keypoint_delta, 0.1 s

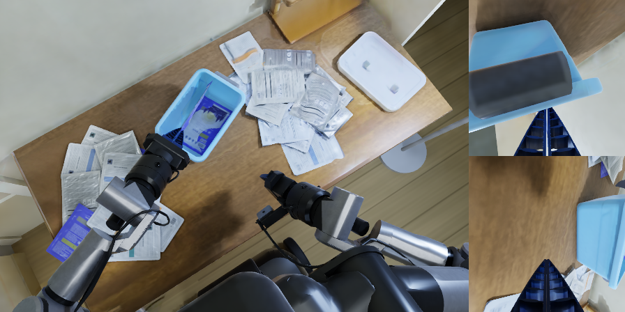R 84 926 139, -50 76 42, -58 -65 49, 0. L -149 872 258, 25 62 74, -83 -26 50, 1. Camera 1009, 0 98 21, 100 0 0

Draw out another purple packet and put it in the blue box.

R500500500500500500500500500 L500500500484494510517504490
